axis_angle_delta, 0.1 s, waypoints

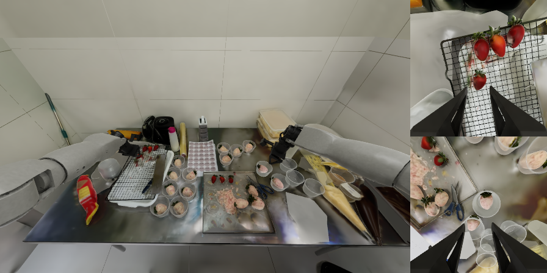R 675 -315 170, 9 15 -98, 86 -51 0, 51. L 752 515 120, 34 -6 -94, -19 -98 0, 43. Base. Camera 151 61 780, 77 1 -64, 1 -100 0

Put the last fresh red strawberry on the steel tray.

right position: 0.0 0.0 0.0; rotation: -0.95 0.18 -0.27 0.5; gripper: 5.2
left position: 0.3 -0.7 -0.7; rotation: 0.21 0.06 -0.98 0.9; gripper: 4.4
base: 0.0 0.0 0.0
